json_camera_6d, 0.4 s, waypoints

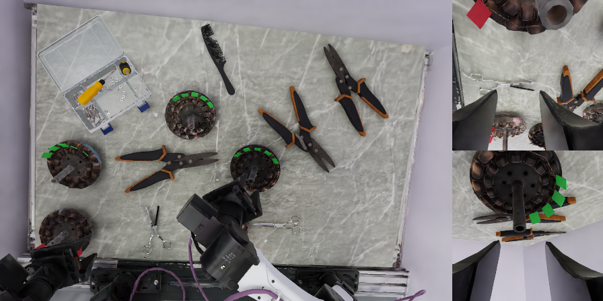R 52 88 669, 16 -33 93, -54 -82 -20, 50. L -344 243 681, -7 -18 98, -18 -96 -19, 47. Camera 804, 8 11 -99
{"right": {"position": [0.052, 0.088, 0.669], "rotation": [-0.827, 0.469, 0.308, -0.539, -0.817, -0.204], "gripper": 0.050}, "left": {"position": [-0.344, 0.243, 0.681], "rotation": [-0.981, 0.192, -0.037, -0.182, -0.964, -0.194], "gripper": 0.047}}

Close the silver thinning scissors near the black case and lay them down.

{"right": {"position": [0.052, 0.088, 0.669], "rotation": [-0.827, 0.470, 0.309, -0.540, -0.817, -0.202], "gripper": 0.051}, "left": {"position": [-0.266, 0.244, 0.717], "rotation": [-0.709, -0.643, -0.289, 0.699, -0.695, -0.168], "gripper": 0.052}}
